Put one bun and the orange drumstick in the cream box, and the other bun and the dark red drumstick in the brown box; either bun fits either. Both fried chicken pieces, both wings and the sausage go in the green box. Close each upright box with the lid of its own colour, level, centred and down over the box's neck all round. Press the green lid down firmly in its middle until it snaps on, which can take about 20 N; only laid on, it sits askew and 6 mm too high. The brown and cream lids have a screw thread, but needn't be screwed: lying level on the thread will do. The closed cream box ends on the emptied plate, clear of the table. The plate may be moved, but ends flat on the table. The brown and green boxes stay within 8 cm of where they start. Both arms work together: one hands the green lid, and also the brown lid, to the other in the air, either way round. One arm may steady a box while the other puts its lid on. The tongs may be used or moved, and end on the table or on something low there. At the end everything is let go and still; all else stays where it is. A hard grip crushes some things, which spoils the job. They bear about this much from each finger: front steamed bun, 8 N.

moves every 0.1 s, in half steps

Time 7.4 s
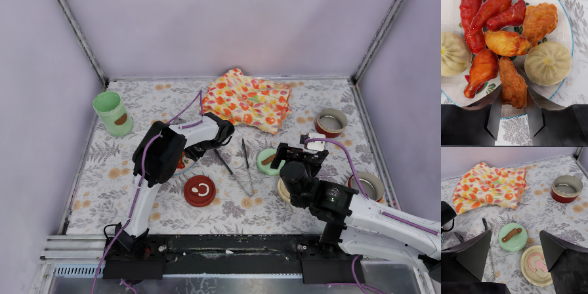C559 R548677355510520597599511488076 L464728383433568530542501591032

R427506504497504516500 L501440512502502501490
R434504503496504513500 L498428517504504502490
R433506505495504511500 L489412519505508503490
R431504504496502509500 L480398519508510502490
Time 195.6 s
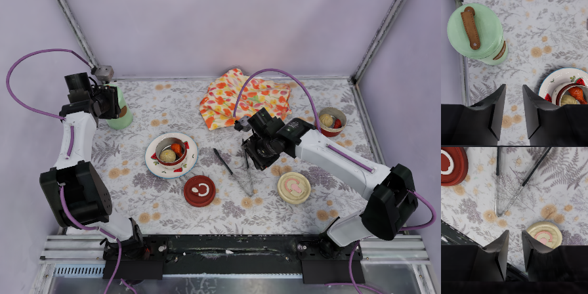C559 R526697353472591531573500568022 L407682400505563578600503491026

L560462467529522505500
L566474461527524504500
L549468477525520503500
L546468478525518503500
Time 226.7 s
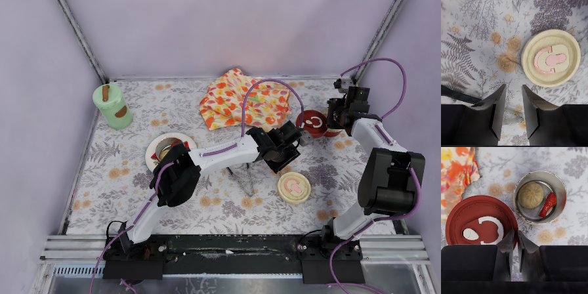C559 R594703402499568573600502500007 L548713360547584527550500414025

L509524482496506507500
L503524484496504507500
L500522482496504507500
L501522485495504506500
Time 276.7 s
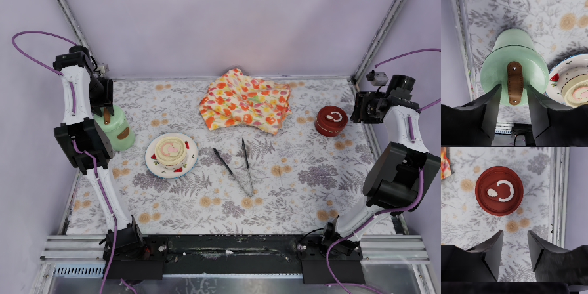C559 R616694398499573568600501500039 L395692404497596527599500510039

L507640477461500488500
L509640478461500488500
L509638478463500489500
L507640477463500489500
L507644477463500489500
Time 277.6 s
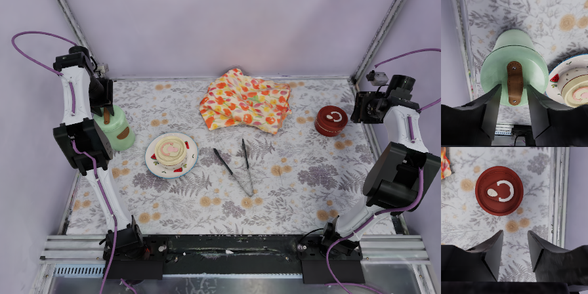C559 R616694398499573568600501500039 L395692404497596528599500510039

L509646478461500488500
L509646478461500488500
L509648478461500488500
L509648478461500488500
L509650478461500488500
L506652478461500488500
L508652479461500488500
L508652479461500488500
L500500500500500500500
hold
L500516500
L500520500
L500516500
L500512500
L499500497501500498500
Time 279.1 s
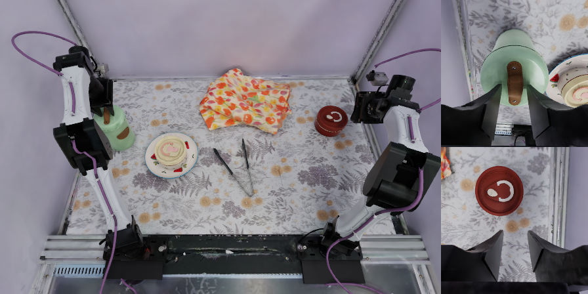C559 R616694398499573568600501500039 L395692404497596528599500510039

L500486496507500499500
L500468491518500500500
L503452486529500501500
L505438471538500501500
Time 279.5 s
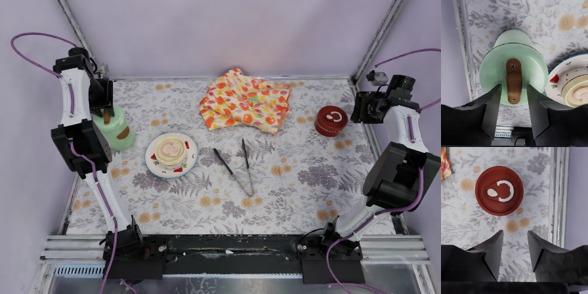C559 R616694398499573568600501500039 L396692401497595531599500510039

L502424463546500502500
L498418463554500504500
L496418471557502506500
L497430479551502505500
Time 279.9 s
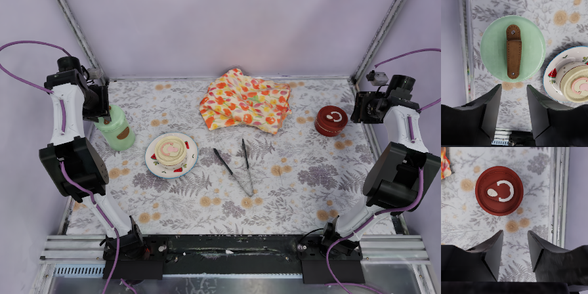C559 R616694398499573568600501500039 L397685392495589546599499512039

L498448495540504504500
L498460499533504505500
L497468496528504502500
L499470488525504503500
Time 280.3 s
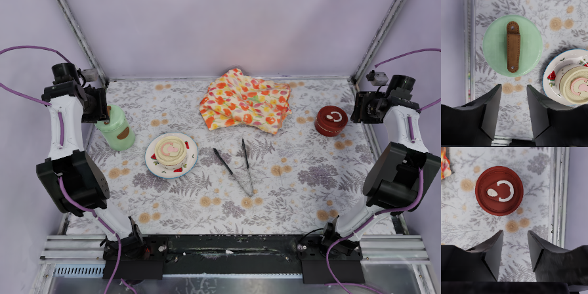C559 R616694398499573568600501500039 L397683389495583555599499512039

L497464488525502503500
L498460490525502503500
L499464493523504502500
L499468493521504503500
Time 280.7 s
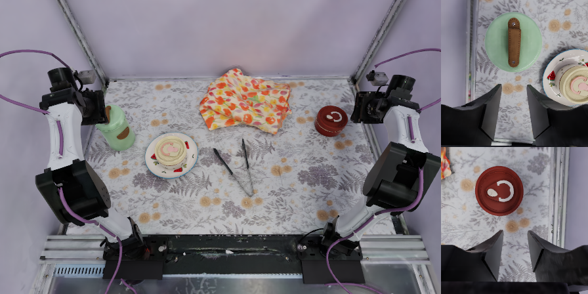C559 R616694398499573568600501500039 L397681387494580560599499512039

L498472490519504502500
L499474493519504502500
L499474497517502502500
L499474502514502503500
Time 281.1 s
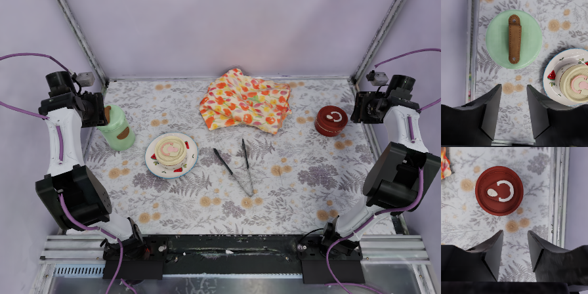C559 R616694398499573568600501500039 L397680385494578562599499512039

L498476504514502503500
L498476504513502502500
L499476502513502502500
L499478502511502501500
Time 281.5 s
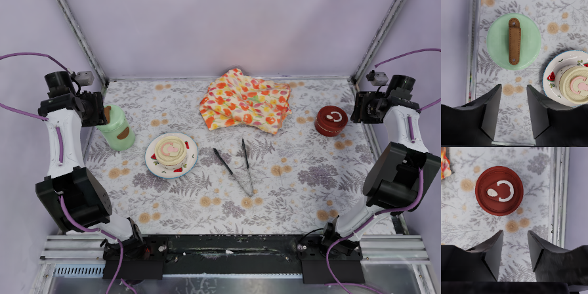C559 R616694398499573568600501500039 L397679386493576564599499511039

L499484502508502502500
L499494502
hold
L500506500
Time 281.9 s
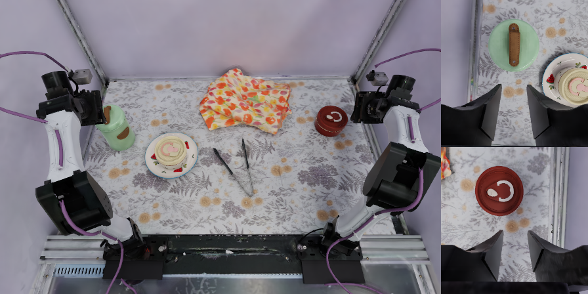C559 R616694398499573568600501500039 L397677386494574567599499510039

L500506500
L500504500
hold
hold
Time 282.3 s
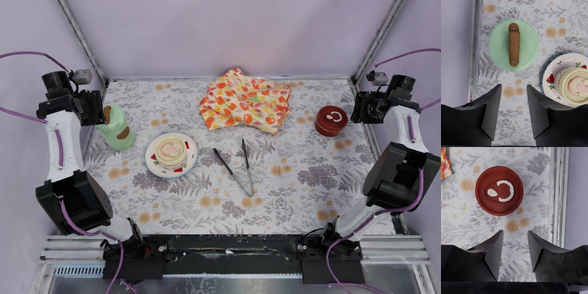C559 R616694398499573568600501500039 L397677386494574567599499510039

hold
hold
hold
hold
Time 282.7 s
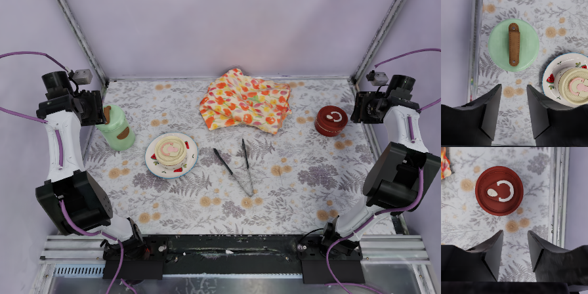C559 R616694398499573568600501500039 L397677386494574567599499510039

hold
hold
hold
hold
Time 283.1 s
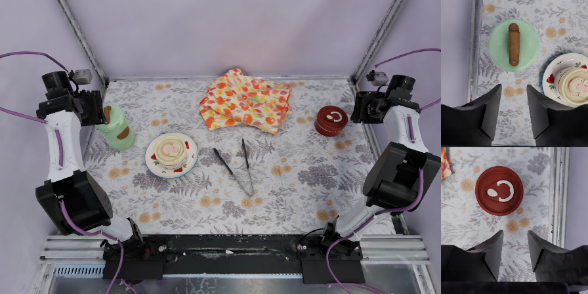C559 R616694398499573568600501500039 L397677386494574567599499510039

done
